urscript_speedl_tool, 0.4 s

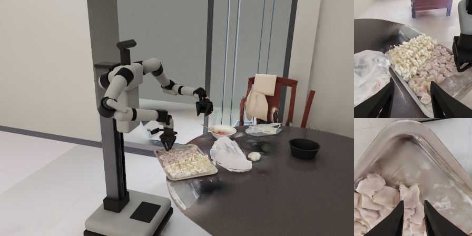R -49 779 1624, -1 100 1, 46 0 89, 24. L 146 614 1742, -26 29 -92, -95 8 29, 44. Camera 820, 0 34 94, 100 0 0

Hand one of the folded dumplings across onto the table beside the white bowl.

speedl(in_tool([0.000, 0.000, 0.000, 0.00, 0.00, 0.00]), a=5) # right
rq_move(186) # right
speedl(in_tool([-0.024, 0.037, 0.052, -0.11, -0.05, -0.16]), a=5) # left
rq_move(131) # left
